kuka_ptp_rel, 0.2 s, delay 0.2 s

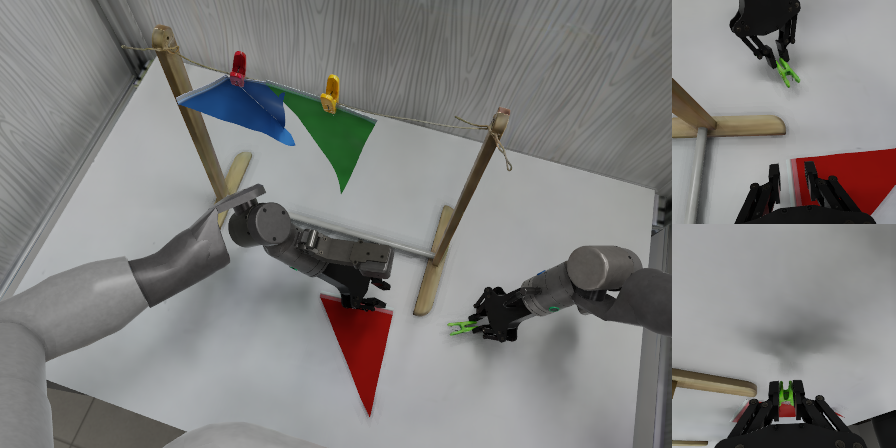R joints 89 31 -136 -75 -140 13 -46, 386 -145 43, -21 37 -90, -87 -49 0, 13. L joints -31 41 55 -92 -18 21 -50, 373 23 78, 3 -75 -66, -100 -5 0, 25. Camera 134 23 897, 38 13 -92, 31 -95 0

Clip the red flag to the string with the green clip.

R: GRIP(8.9)
L: PTP_REL {A1 0.10, A2 0.01, A3 0.02, A4 -0.03, A5 0.05, A6 -0.01, A7 0.07}
L: GRIP(25.0)
